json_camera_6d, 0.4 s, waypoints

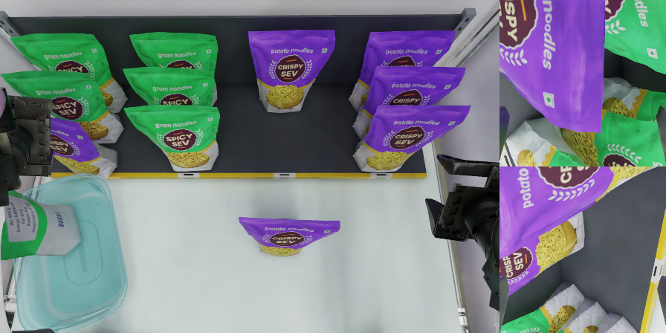R 339 28 592, 23 -43 87, 1 90 44, 84. L -384 -69 625, -42 -34 84, 17 -94 -29, 85. Camera 902, -1 -32 -95
{"right": {"position": [0.339, 0.028, 0.592], "rotation": [0.974, 0.090, -0.207, 0.010, 0.899, 0.438], "gripper": 0.084}, "left": {"position": [-0.384, -0.069, 0.625], "rotation": [-0.890, -0.017, -0.456, 0.169, -0.941, -0.294], "gripper": 0.085}}

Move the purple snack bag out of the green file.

{"right": {"position": [0.339, 0.028, 0.592], "rotation": [0.974, 0.088, -0.207, 0.011, 0.899, 0.437], "gripper": 0.086}, "left": {"position": [-0.411, -0.080, 0.627], "rotation": [-0.852, 0.013, -0.524, 0.163, -0.944, -0.288], "gripper": 0.086}}
